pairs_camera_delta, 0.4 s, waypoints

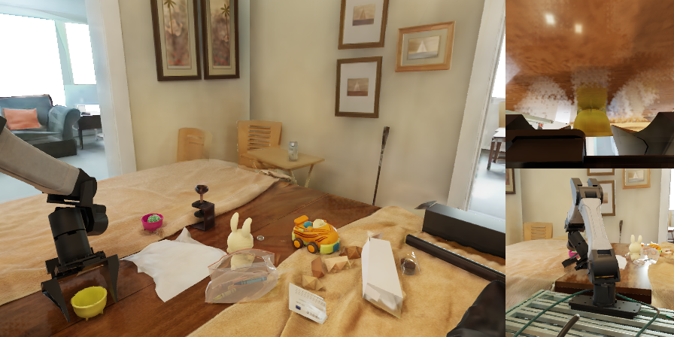R -287 244 569, 38 90 -23, 77 -16 62, 74. Camera 427, 1 -96 -28

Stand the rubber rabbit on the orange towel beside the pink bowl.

position x=+20 y=-60 z=+0 rotation rx=+19.9 ry=+6.2 rz=-0.9 grip=-1
